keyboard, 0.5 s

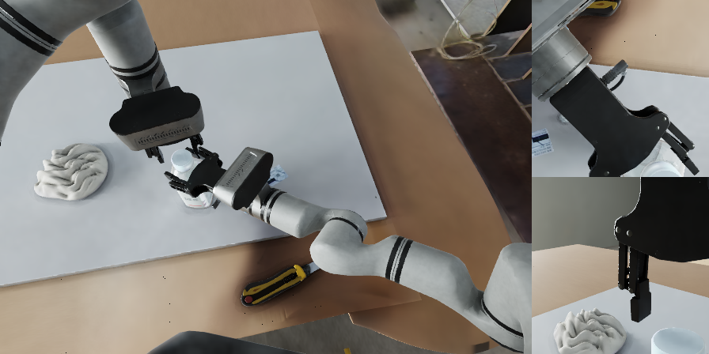R -159 539 297, -82 26 51, 52 0 85, 55. L -155 484 295, 0 100 0, -96 0 -29, 55. Camera 708, 0 89 45, 100 0 0

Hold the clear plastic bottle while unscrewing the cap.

R> x17 L> d1 f8 x1
